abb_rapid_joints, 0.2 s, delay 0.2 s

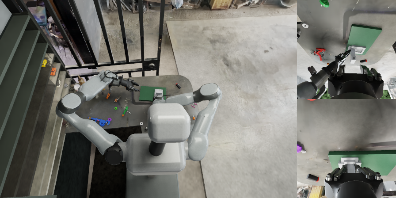R joints 46 64 -96 114 -31 -19 -66, 526 -63 45, 63 -7 -77, 10 100 -1, 21. L joints 111 47 -62 -88 94 4 -54, 522 101 208, 7 -77 -64, 100 8 0, 48. Camera -184 39 1283, 49 -1 -87, -2 -100 0
T_ROB_R: MoveAbsJ [45.7,64.1,-95.9,114.4,-31.1,-19.4,-66.3], vmax, fine, tool0;
T_ROB_R: g_MoveTo 20.6;
T_ROB_L: MoveAbsJ [110.9,46.8,-61.9,-88.0,94.4,4.0,-53.6], vmax, fine, tool0;
T_ROB_L: g_MoveTo 48.1;

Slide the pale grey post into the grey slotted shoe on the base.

T_ROB_R: MoveAbsJ [45.5,63.8,-95.8,111.5,-30.8,-17.0,-64.7], vmax, fine, tool0;
T_ROB_R: g_MoveTo 20.1;
T_ROB_L: g_MoveTo 49.1;
